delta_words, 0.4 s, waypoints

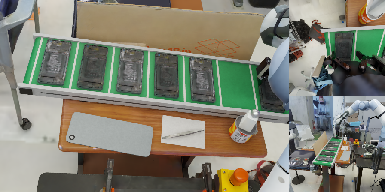R 529 824 639, -1 100 -2, -100 -1 8, 88. Camera 893, 13 82 56, 99 -15 0

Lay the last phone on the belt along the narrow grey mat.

R right 3 down 22 away 4 tipaway 1 tipright 1
